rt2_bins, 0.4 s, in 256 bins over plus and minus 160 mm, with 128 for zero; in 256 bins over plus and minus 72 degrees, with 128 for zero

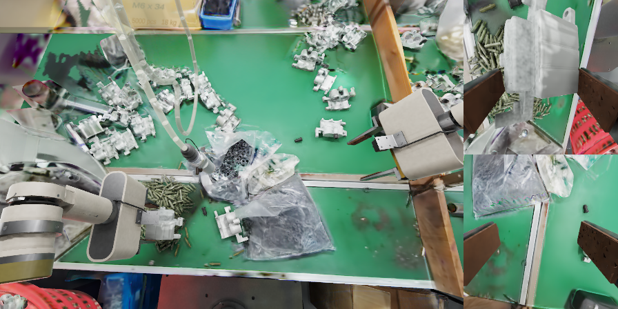R 532 -315 180, -9 37 -92, 99 17 -2, 84. L 369 188 130, -7 -6 -100, -99 -7 7, 76. Camera 360 -31 672, 34 5 -94, 4 -100 -4

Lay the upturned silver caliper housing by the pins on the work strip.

0 89 152 141 136 128 138 0 111 35 127 125 124 132 148
